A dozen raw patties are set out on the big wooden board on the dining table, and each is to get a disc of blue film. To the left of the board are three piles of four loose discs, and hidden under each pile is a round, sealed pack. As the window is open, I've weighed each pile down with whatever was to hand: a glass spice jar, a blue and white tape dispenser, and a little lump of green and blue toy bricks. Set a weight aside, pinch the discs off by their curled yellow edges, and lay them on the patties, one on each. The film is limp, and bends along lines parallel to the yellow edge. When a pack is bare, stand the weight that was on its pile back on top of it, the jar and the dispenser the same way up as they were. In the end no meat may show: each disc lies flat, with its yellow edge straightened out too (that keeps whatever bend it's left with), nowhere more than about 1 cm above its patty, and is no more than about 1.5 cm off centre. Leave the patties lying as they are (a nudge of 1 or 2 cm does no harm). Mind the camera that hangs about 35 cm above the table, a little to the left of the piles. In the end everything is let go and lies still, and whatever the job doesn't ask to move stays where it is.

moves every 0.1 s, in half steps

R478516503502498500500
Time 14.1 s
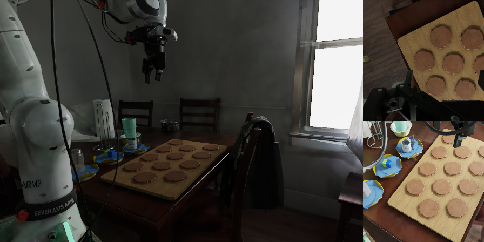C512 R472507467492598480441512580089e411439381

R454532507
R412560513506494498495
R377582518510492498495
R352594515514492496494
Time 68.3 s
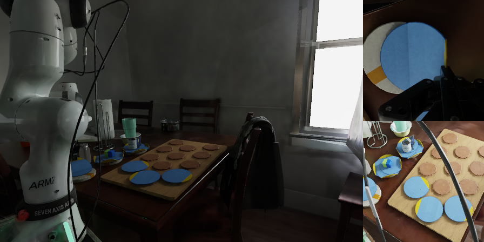C512 R373588489496600499433498574002e411446409

R584330431502510494498
R624364438500536498498
R652400449498562502498
R675446464492582506498
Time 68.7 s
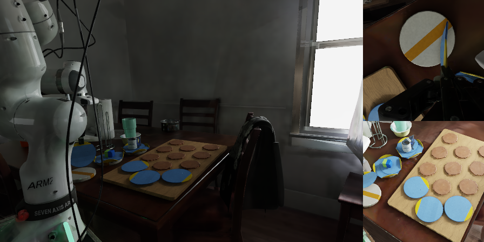C512 R389568483496600500449498586002e404440384

R681476476488594512498
R674494486484602515498
R666502493481606517498
R658502497479606517498
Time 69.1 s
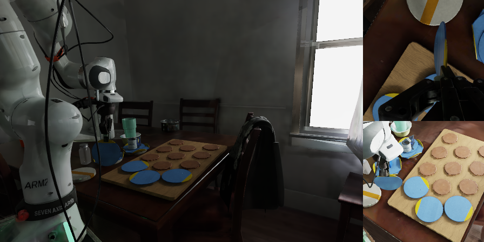C512 R419567480490600498497501600002e405440381

R652502501477606519498
R650500509475606519498
R653500515471606519498
R659502519469606517498
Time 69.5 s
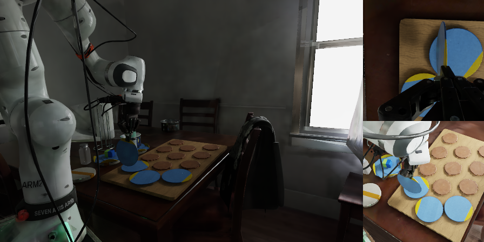C512 R443566479481598497549512586002e412440387

R665506519465604517498
R671508517460602515498
R675510516458600515498
R665520523462580513498
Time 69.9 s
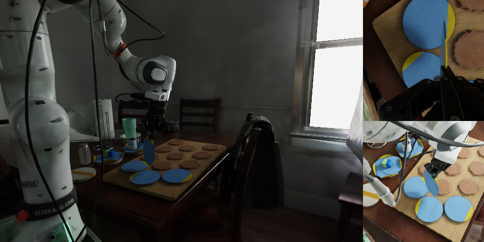C512 R467565479472596495584527548002e426442396

R653530529468562509498
R623542532476536511498
R597548533480518513498
R589550533483508517498
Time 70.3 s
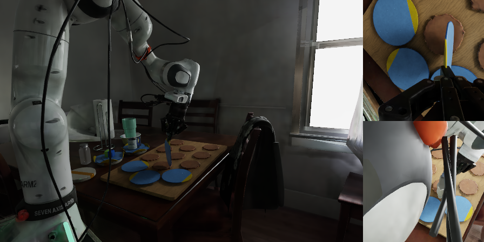C512 R485569482466594494590534528002e441448405

R593550533483504521498
R603552533485502523498
R611558532485500523498e615616584
R611566532487498522498e611628582
